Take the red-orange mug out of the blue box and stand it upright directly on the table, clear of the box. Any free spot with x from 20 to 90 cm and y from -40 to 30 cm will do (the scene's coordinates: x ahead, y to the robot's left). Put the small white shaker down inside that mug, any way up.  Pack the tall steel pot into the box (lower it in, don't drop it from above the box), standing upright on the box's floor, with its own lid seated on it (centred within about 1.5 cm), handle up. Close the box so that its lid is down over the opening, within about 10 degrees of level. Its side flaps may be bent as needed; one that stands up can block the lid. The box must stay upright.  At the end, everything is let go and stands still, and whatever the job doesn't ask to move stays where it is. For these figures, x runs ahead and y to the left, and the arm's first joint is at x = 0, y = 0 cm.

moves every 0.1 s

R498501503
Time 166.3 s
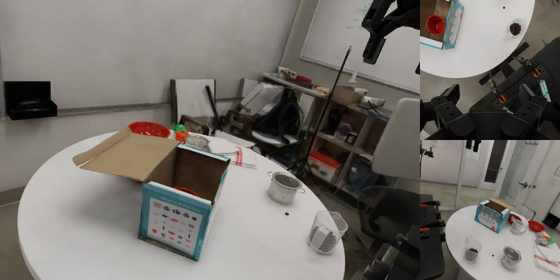C524 R573509362501600501600499508085

R491505513500497500500
R480512527500493499500
R467522542500488498500
R452535557501483498500
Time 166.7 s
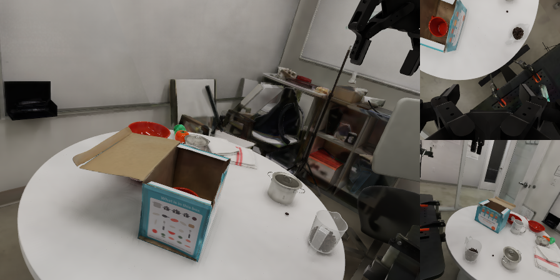C524 R569512368501600501599498513085

R438550568501479497500
R424566575501475497500
R438556558501480497500
R430570557501479497500
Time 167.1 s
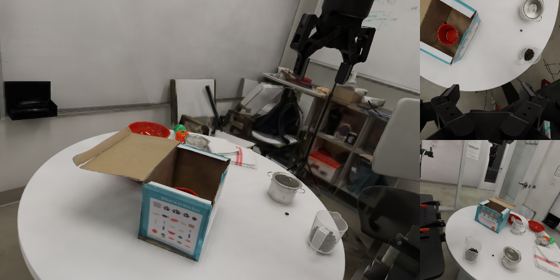C524 R553524384503600503595496530085

R424584553501477496500
R439570540501482497500
R432585538501479497500
R429597533501478497500
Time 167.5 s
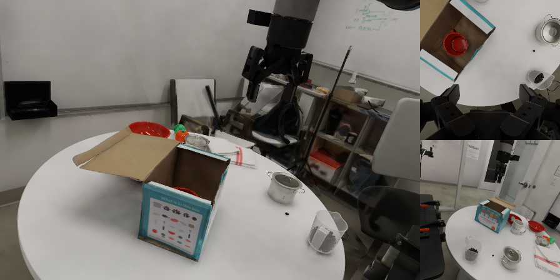C524 R537542395505600504589494546085

R443580524500483497500
R440591519501482497500
R443595513501482497500
R445597508501482497500
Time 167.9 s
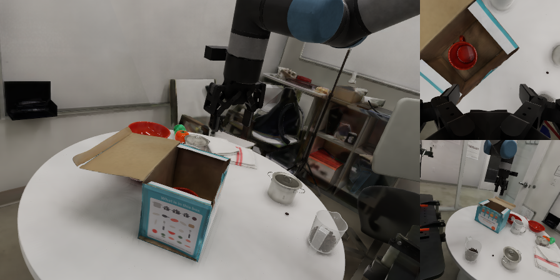C524 R522564400506600506580492559085

R451591504501483497500
R463572500500487498500
R476549499500491498500
R487529498500495499500
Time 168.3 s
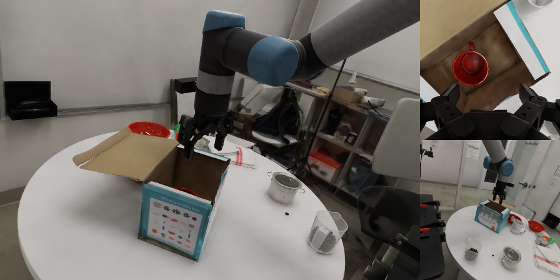C524 R512582401507599507573490568085

R494516498500497499500
R498508499
R499505499
R500503499
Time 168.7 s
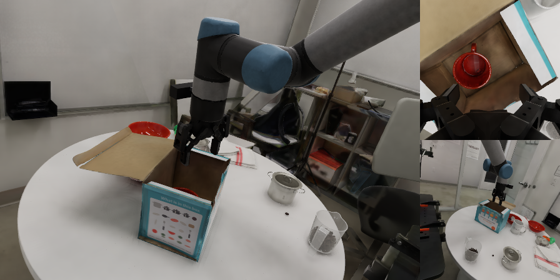C524 R511584401507599507572490569085

R500502499
hold
hold
hold
hold
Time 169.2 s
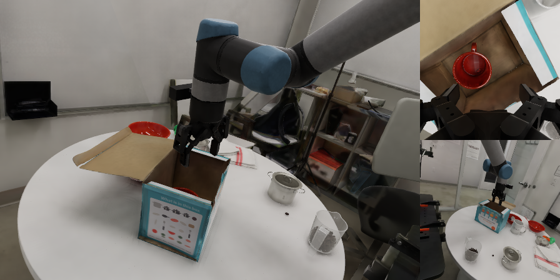C524 R511585401508599507572489569085

R501505501500500500460
R501511501500500500460
R502516502500500500460
R502520502
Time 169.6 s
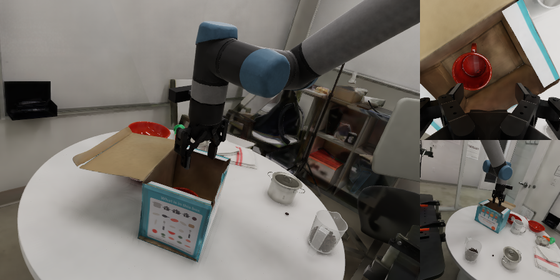C524 R511587401508599508571489569066

R503522502500500500460
R504523502500500500463
R504523502500500500477
R504523502499501500477
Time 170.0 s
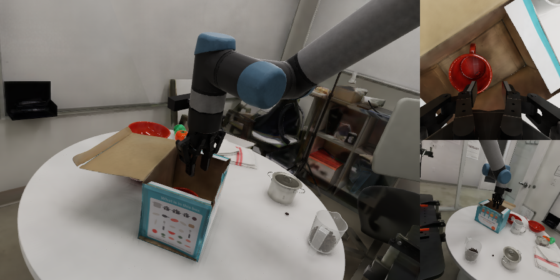C524 R511592401507599508571489569031

R504524502499501500485
R504524502
R504524502
R504524502
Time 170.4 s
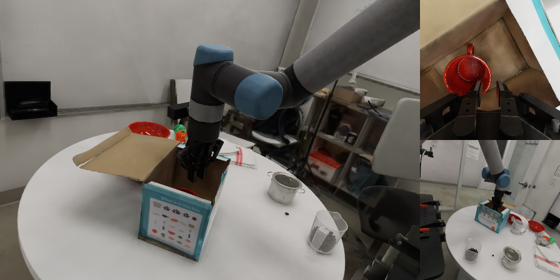C524 R512597402508599507572489569022

R503524501
R503524501
R503524501
R503524501
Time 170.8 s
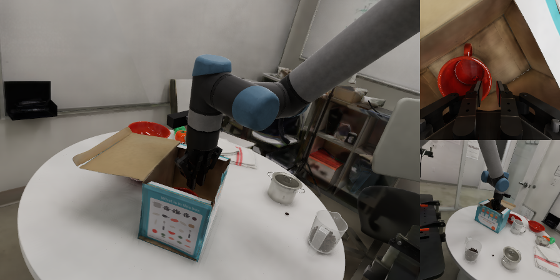C524 R512603403508599507572489569022

R503524501
R503525501
R503523501
R503521501
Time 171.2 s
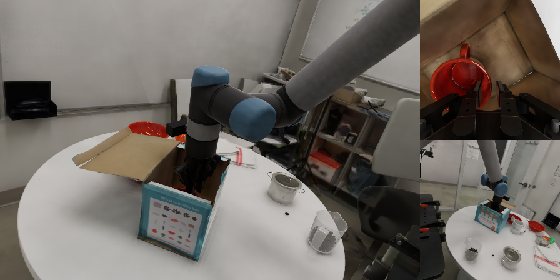C524 R512608403508599507572489569022

R503516500
R502511500
R502507500
R502504499
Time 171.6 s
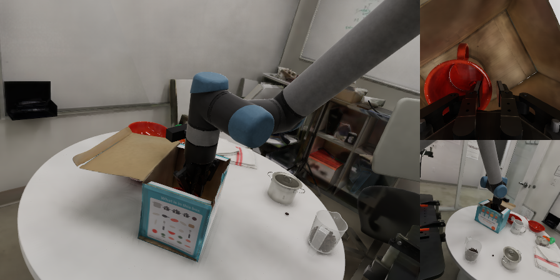C524 R513611403508599507572489569022

R501503499
R501502499
R501502499
hold
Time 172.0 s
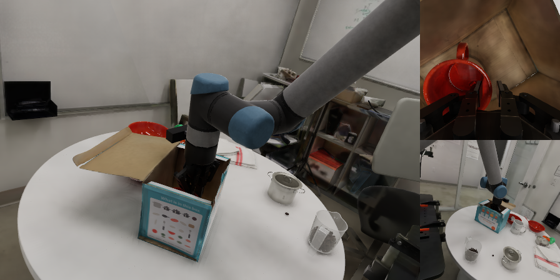C524 R513611403508599507572490569022

R501501500500500500478
R500500500500500500478
R500494500500500500478
R499488500
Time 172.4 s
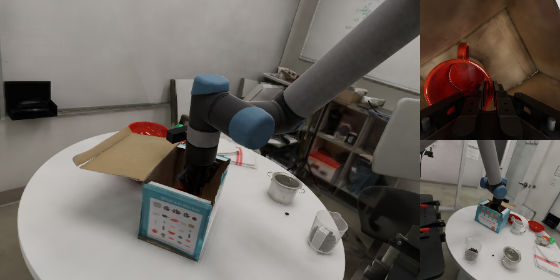C524 R513612403508599507572490569011

R499482499500500501489
R499478499500500501493
R500475499499500502493
R500474500498500502494
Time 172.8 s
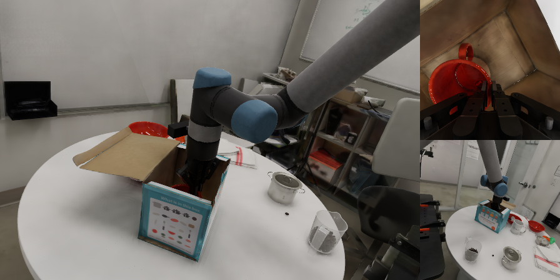C524 R513608403507600506572491569005

R501473500498500503494
R501472501497500503494
R501472501497500503494
R501471501497500504494
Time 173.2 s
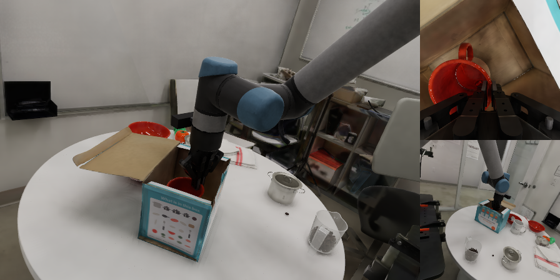C524 R513602403504600504572494569005

R501471501497499504494
R501471501497499504494
R500471500497499504494
R500472500497500503494
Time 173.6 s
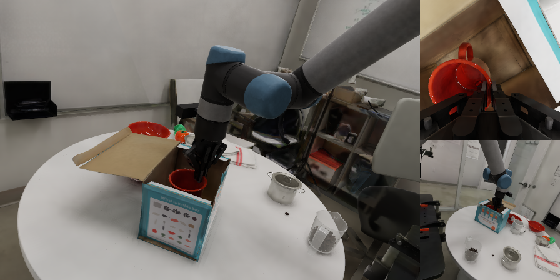C524 R514597403502600501572498569005

R500472500498500503494
R500472500498500503494
R499471501498500503494
R499471501
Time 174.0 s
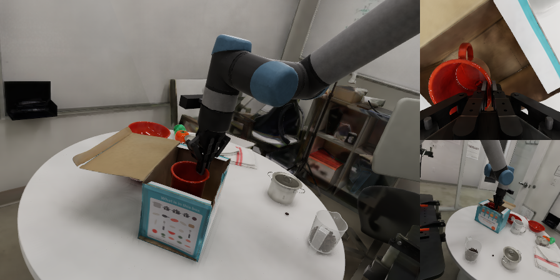C524 R514591402499600499572501569005

R499471501
R498470502
R498470502
R498470502
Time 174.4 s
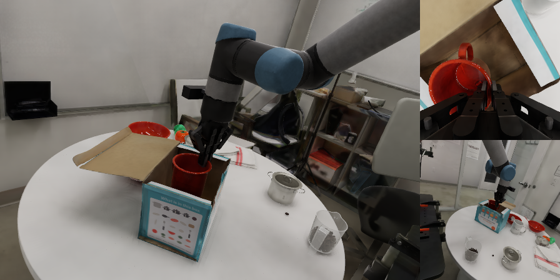C524 R514585402498600497572503569005

R498470502
R498470502
R499470502
R499470502
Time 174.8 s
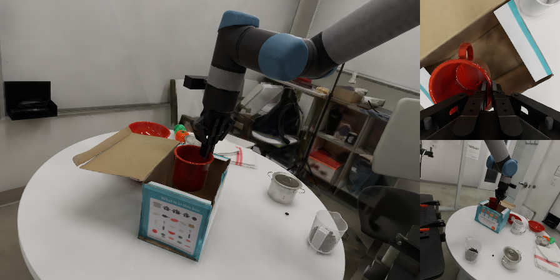C524 R514579402498600497572503569005

R499470502
R499470502
R498470502
R498470502
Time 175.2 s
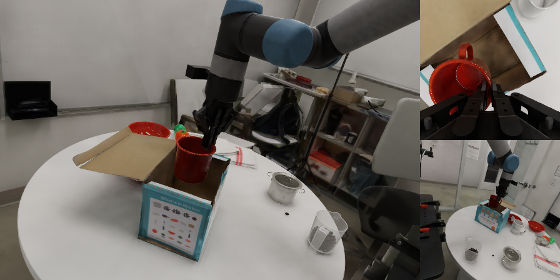C524 R514574402498600497572503569005

R498475502
R498481501
R499487501
R499490501
